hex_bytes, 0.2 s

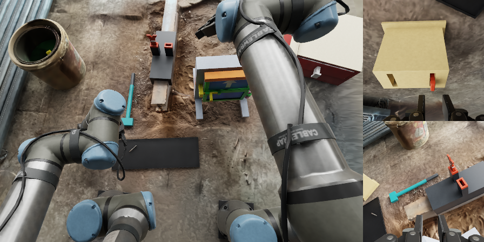R 41 481 419, -69 72 5, 40 32 86, 22. L -388 672 88, -60 74 -31, 46 0 -89, 24. Camera 831, -4 96 27, 100 4 0

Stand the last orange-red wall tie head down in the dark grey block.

79A79571D81481E4BAC04800800800800800800B83
